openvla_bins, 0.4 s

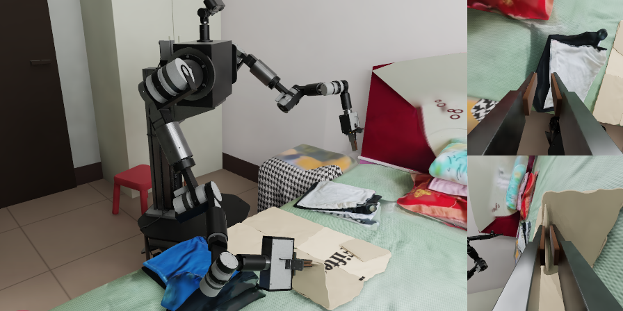R 218 319 1097, 80 17 57, -9 98 -18, 6. L 564 -36 1730, 20 98 7, -55 17 -82, 17. Base. Camera 798, 0 -94 -34

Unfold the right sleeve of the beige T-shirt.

121 129 120 137 133 119 128 138 139 142 154 124 117 54 128 128 128
